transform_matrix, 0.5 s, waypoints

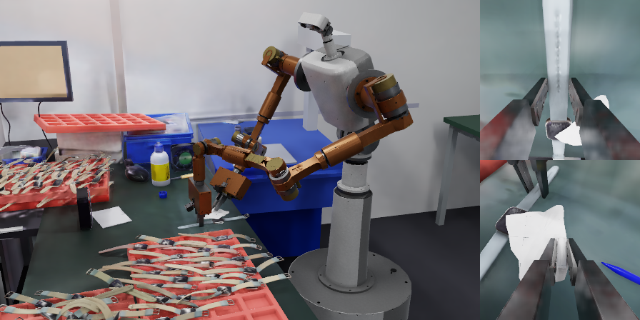R 454 -12 24, 64 26 -73, 37 -93 0, 8. L 538 67 12, 1 0 -100, 0 -100 0, 20. Camera 968 1679 860, -32 -88 -34, -94 34 0
right matrix: 0.674 0.375 0.637 0.454 0.273 -0.927 0.257 -0.012 0.687 0.001 -0.727 0.024; gripper: 0.008
left matrix: 1.000 -0.001 0.008 0.538 -0.001 -1.000 0.000 0.067 0.008 0.000 -1.000 0.012; gripper: 0.020

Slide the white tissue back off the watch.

right matrix: 0.669 0.376 0.642 0.458 0.264 -0.927 0.268 -0.020 0.695 -0.010 -0.719 0.023; gripper: 0.005
left matrix: 1.000 -0.002 0.007 0.538 -0.002 -1.000 0.000 0.067 0.007 0.000 -1.000 0.012; gripper: 0.018
